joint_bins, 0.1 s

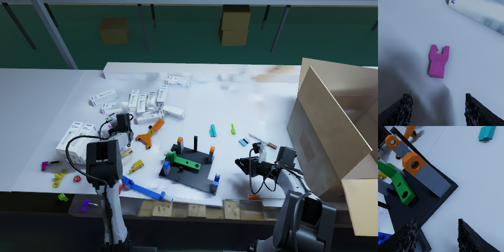R joints -20 92 49 -19 -59 -21, 356 -205 126, 53 72 -46, 48 -69 -54, 37. L joints 10 135 91 4 -30 -23, 569 418 42, 56 60 -57, 73 -68 0, 48. Camera -53 -8 872, 62 3 -78, 4 -100 -1

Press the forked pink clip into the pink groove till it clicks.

128 128 128 129 128 128 100 128 128 128 129 128 128 128
